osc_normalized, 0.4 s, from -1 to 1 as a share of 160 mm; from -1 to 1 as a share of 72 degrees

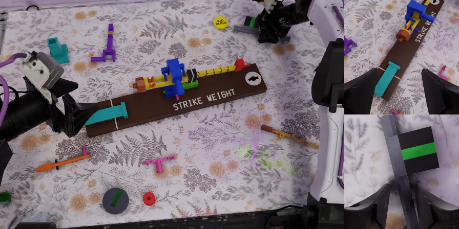R 574 -305 19, 40 50 -76, 80 -60 3, 37. L 266 180 256, 62 -72 -30, -76 -65 1, 62. Camera -47 19 813, 42 -2 -91, -7 -100 -1

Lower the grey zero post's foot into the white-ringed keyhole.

[0.007, 0.000, 0.001, -0.004, 0.002, -0.002, 1.00, 0.000, 0.000, 0.000, 0.000, 0.000, 0.000, -0.46]
